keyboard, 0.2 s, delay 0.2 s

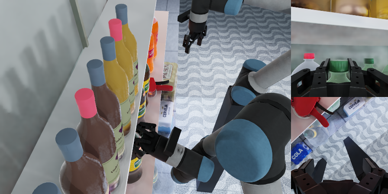R 232 674 955, 2 100 1, 72 -2 69, 85. L -62 643 450, -89 -27 35, 37 0 93, 30. Camera 982, 0 73 68, 100 0 0

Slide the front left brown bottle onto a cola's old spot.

L> a2 s11 q1 x30
